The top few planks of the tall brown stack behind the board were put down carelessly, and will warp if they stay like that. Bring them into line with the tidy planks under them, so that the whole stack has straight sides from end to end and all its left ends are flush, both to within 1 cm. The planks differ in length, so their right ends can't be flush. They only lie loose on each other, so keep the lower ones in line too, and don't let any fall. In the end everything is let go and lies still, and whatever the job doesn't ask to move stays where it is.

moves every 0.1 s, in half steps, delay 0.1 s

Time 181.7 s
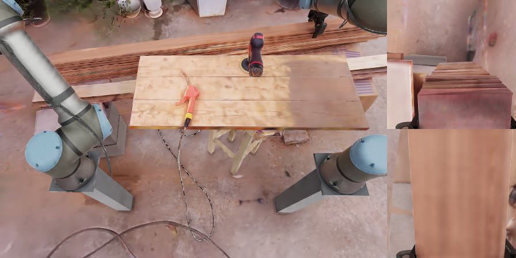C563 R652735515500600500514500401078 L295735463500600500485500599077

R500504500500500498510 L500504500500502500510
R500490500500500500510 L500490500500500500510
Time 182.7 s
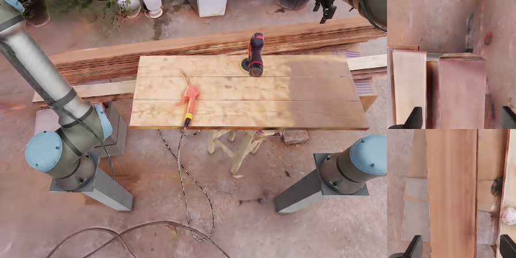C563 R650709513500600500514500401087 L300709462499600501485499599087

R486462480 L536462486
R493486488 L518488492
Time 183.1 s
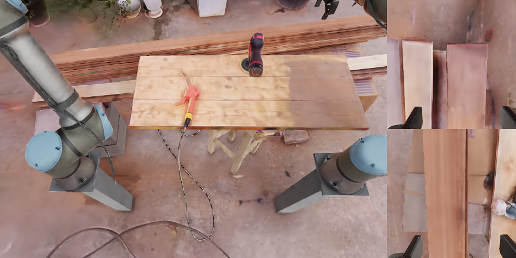C563 R648702510500600500514500401087 L305702460499600501485499599087

R499504498 L505504495
L505504497
R499504498 L505504497
L503504497
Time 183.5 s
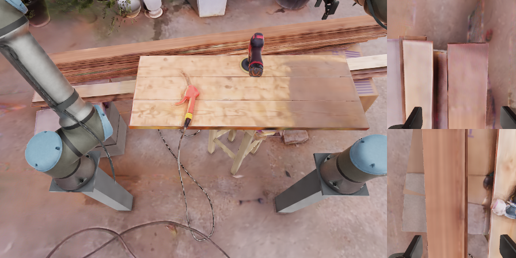C563 R648702510500600500514500401087 L306702460500600501485499599087

hold
hold
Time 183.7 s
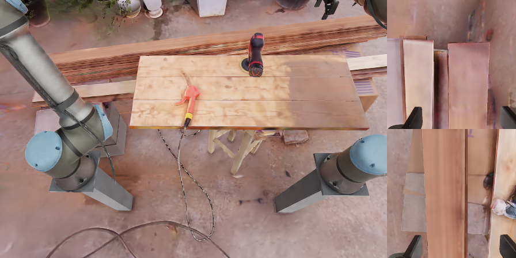C563 R648702509500600500514500401087 L306703460500600500485500599087

hold
hold
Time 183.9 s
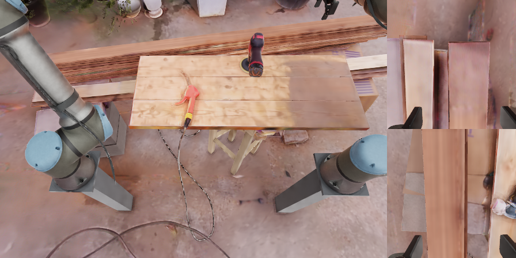C563 R648702509500600500514500401087 L306703459500600500485500599087

hold
hold
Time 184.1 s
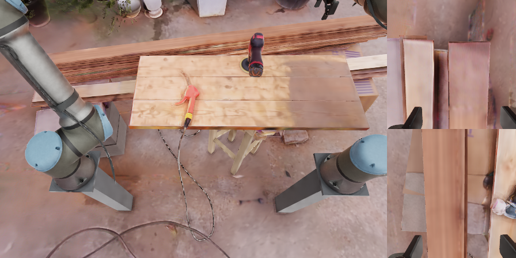C563 R648702509500600500514500401087 L306703459500600500485500599087

hold
hold
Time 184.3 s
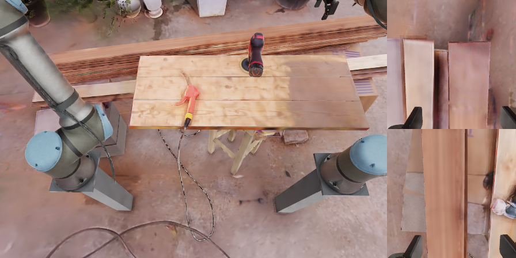C563 R648702509500600500514500401087 L306703459500600500485500599087

hold
hold
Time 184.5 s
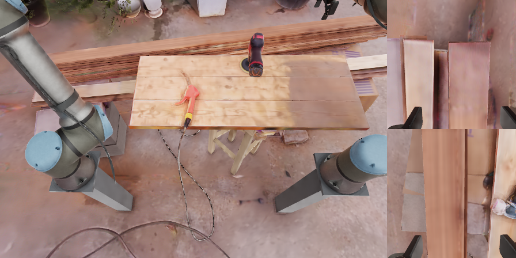C563 R648702509500600500514500401087 L306703459500600500485500599087

hold
hold
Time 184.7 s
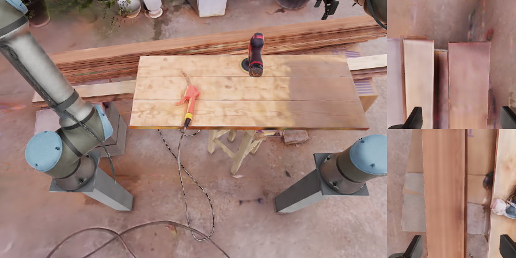C563 R648703509500600500514500401087 L306703459500600500485500599087

done
